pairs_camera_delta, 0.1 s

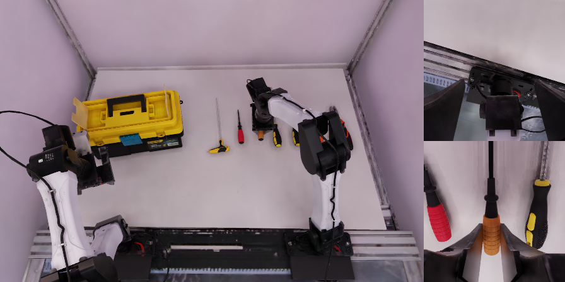R 184 -40 1090, 6 18 98, 100 -1 -6, 21. L -338 126 838, -7 19 98, 95 -28 12, 88. Camera 975, -3 -50 -87

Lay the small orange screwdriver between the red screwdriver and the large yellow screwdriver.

R: position x=-4 y=+6 z=+25 rotation rx=+0.4 ry=-2.1 rz=-0.7 grip=-21 | L: position x=+0 y=+0 z=+0 grip=+1
